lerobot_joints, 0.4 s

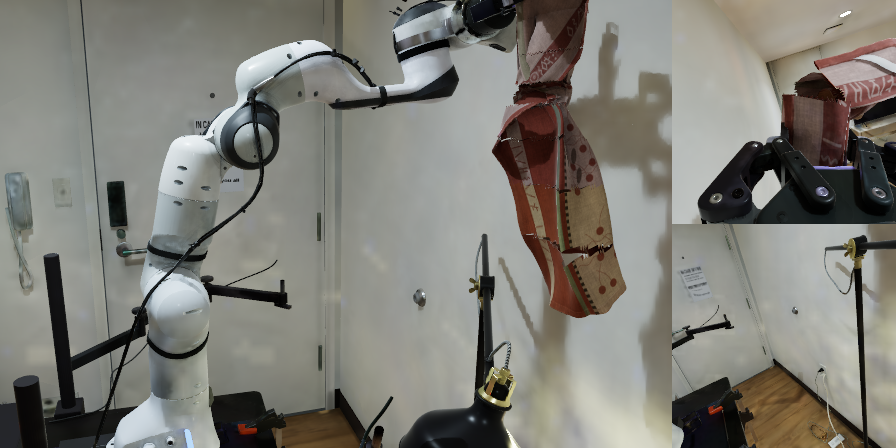R joints 7 12 -5 -63 -100 91 -88, 581 -238 933, -1 -98 19, -95 -5 -30, 54. Camera -24 -1216 850, 26 93 -26, 96 -27 0
{"j1.pos": 6.7, "j2.pos": 11.8, "j3.pos": -5.3, "j4.pos": -63.4, "j5.pos": -99.6, "j6.pos": 91.0, "j7.pos": -88.3, "grip.pos": 61}

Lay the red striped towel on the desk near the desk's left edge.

{"j1.pos": 10.6, "j2.pos": 4.1, "j3.pos": -4.1, "j4.pos": -73.4, "j5.pos": -100.2, "j6.pos": 90.3, "j7.pos": -87.2, "grip.pos": 15}
